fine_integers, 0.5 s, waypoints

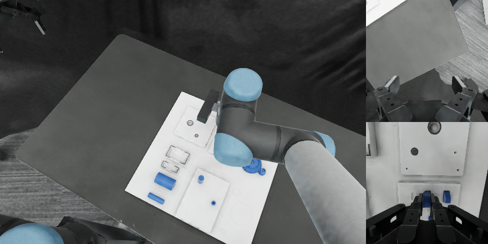R 475 9 44, 0 0 -100, 100 1 0, 11. L 351 469 363, -1 0 -100, -87 50 1, 85. Camera 154 -10 766, 39 19 -90, 44 -90 0
47513,859,4430,22149,22277,78,1133,35068,46943,36290,15725,-27142,-74,8474

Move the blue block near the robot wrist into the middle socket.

47512,860,3919,22201,22291,3,9,35051,47004,36314,15673,-27190,-74,8453
